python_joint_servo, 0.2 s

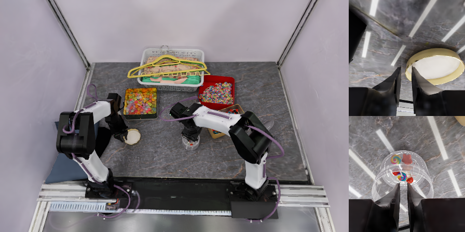R joints 48 109 75 -53 15 77, 236 -50 49, 23 -12 -97, -47 -88 -1, 9. L joints -2 99 55 -46 0 -28, 250 281 19, 0 0 -100, 45 -89 -1, 15. Camera -182 -24 989, 50 5 -87, 3 -100 -4
right.servo_j([0.838, 1.899, 1.306, -0.927, 0.264, 1.339])
right.gripper.move(0.009)
left.servo_j([-0.035, 1.734, 0.962, -0.796, -0.005, -0.497])
left.gripper.move(0.015)

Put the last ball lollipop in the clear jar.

right.servo_j([0.831, 1.794, 1.305, -0.960, 0.266, 1.341])
